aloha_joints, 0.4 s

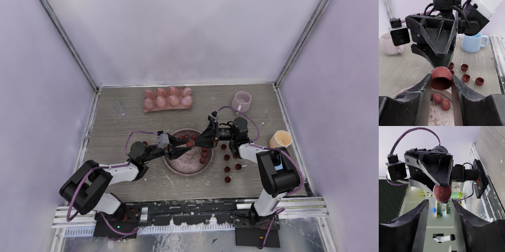R joints 18 102 46 55 -75 88, 278 -33 219, -4 100 0, 1 0 -100, 35. L joints -33 85 24 74 39 -8, 259 11 219, 31 -94 17, -95 -31 0, 28. Camera -105 -13 1002, 50 2 -86, 5 -100 0
[-0.575, 1.490, 0.421, 1.292, 0.681, -0.144, 0.32, 0.309, 1.783, 0.806, 0.955, -1.301, 1.534, 0.39]

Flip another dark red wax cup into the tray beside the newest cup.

[-0.580, 1.476, 0.419, 1.286, 0.667, -0.140, 0.26, 0.309, 1.785, 0.803, 0.960, -1.295, 1.536, 0.39]
